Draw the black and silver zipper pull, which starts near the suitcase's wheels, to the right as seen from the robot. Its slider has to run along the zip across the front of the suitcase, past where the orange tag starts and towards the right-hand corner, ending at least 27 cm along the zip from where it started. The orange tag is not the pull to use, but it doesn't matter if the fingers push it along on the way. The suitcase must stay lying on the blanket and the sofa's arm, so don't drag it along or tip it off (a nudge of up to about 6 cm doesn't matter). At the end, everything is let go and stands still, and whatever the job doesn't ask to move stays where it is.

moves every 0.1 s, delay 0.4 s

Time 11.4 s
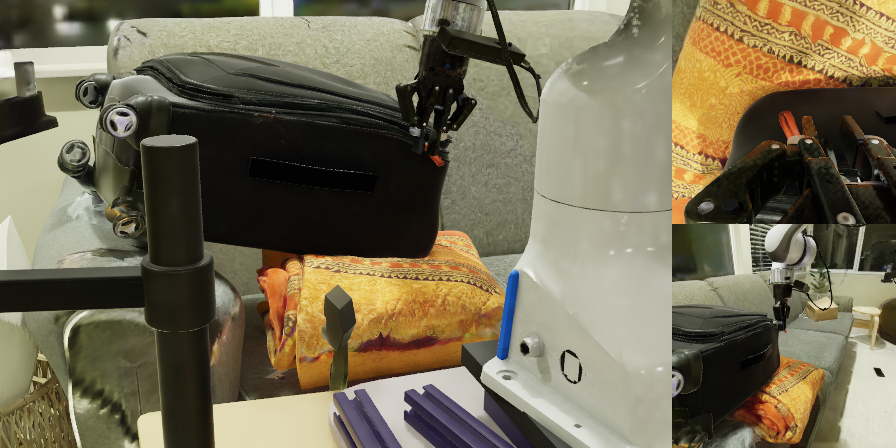C518 R537572571480597484411475462024e552454473

R515440490500498500540
R513446489499498500540
R509463488499498500531
R505478489499498500522
R503488489499498500512
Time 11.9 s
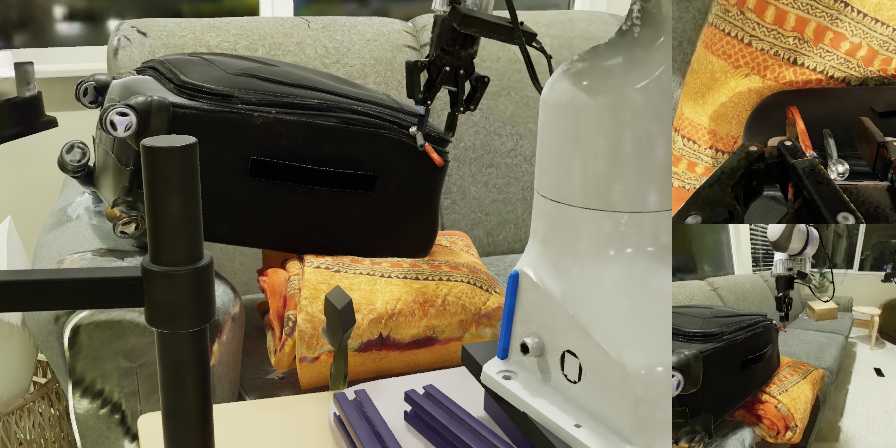C518 R541563571480597484411475462052e553451471

R502493489
R501493490
R501493490
R501493491
R501493492
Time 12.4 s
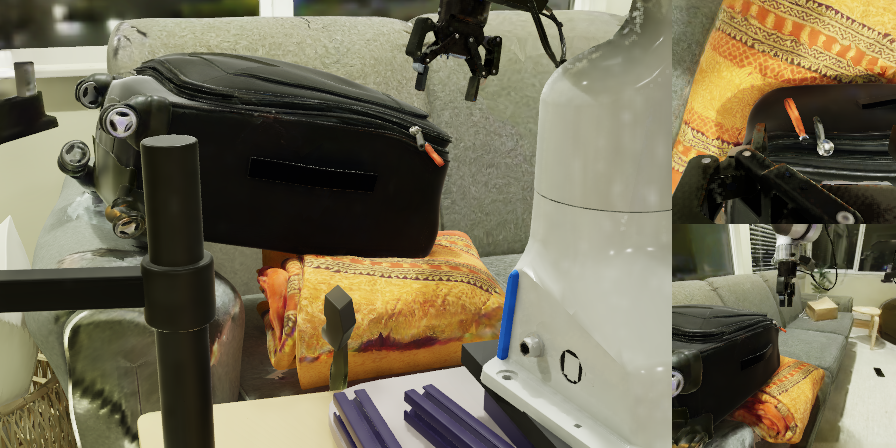C518 R543553571480597484411475462089e554446468

R500494495
R500496497
R499498499
hold
R499502501
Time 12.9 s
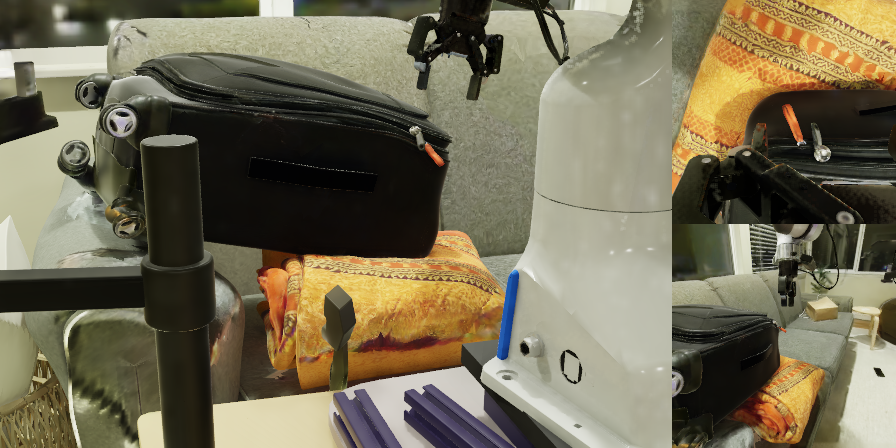C518 R544552569480597483411475461089e554445468

R499502502
R500502502
R500501502
R500501503
R500501503
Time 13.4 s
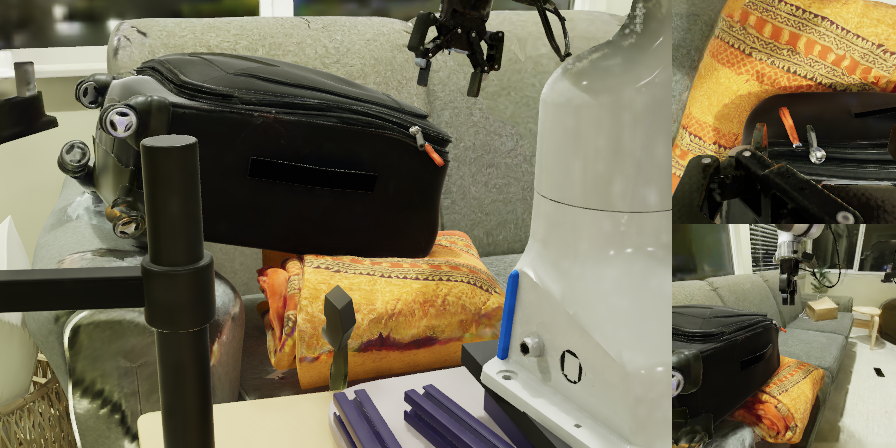C518 R544551568480596483411475461089e554444467

R500501502
R500501502
R500501502
R500501502
R500501502
R500501503
R500501503
R500501503
R500501503
R500501503
R500501503
R500501503
R500501502
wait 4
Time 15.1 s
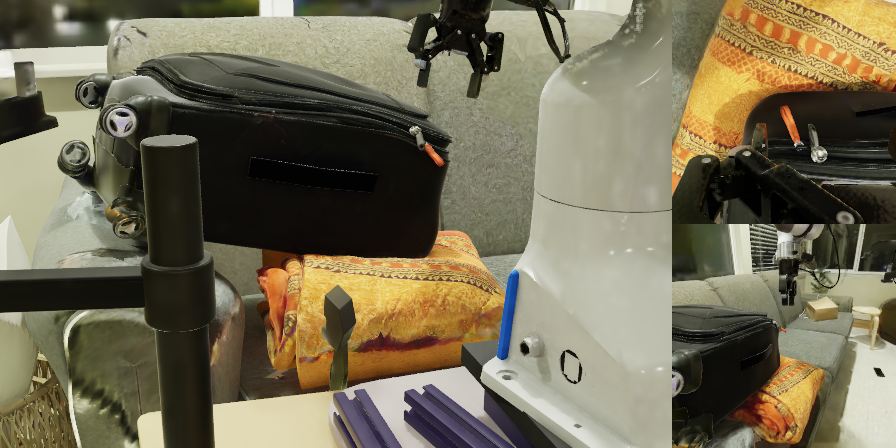C518 R544551569480596483411475461089e554444467

done
